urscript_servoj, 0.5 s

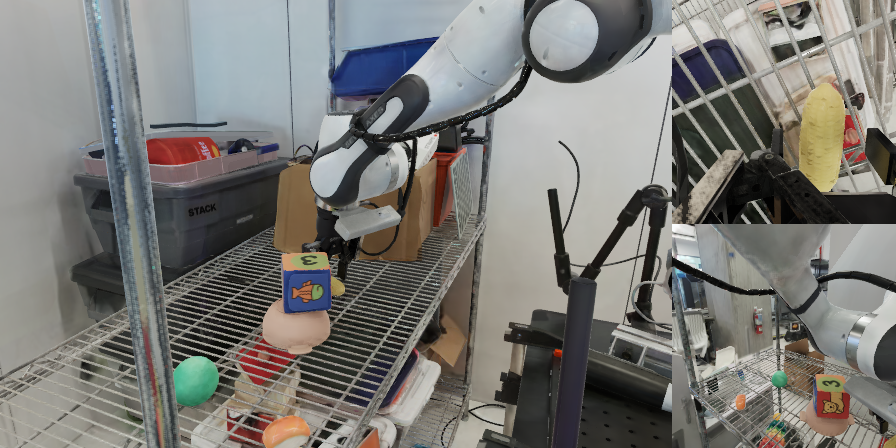R joints -13 65 -7 -70 8 143 1, 737 -246 29, 13 -6 -99, 39 92 -1, 62. Camera 305 617 469, 41 -85 -31, -90 -44 0
servoj([-0.2274, 1.1296, -0.1237, -1.2297, 0.1357, 2.4962, 0.0258])
rq_move(75)

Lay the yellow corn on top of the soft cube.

servoj([-0.2348, 1.1613, -0.1194, -1.2051, 0.1455, 2.5267, 0.0258])
rq_move(192)
